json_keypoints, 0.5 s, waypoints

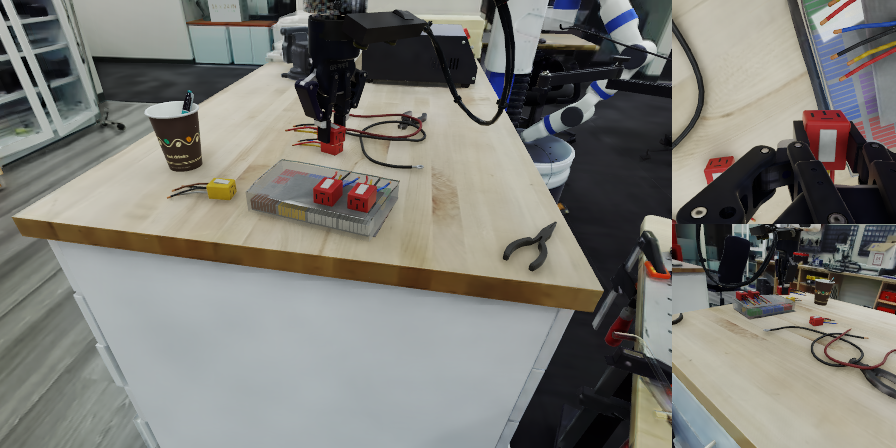R 629 142 91, 2 2 -100, 13 99 2, 31. Camera 279 625 312, 48 -68 -56, -82 -58 0
{"arm": {"points": [625.9, 139.3, 211.0, 625.4, 116.6, 90.5, 631.8, 166.9, 91.7]}}

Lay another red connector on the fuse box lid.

{"arm": {"points": [618.9, 208.6, 221.1, 610.2, 202.1, 101.1, 626.8, 214.0, 101.0]}}
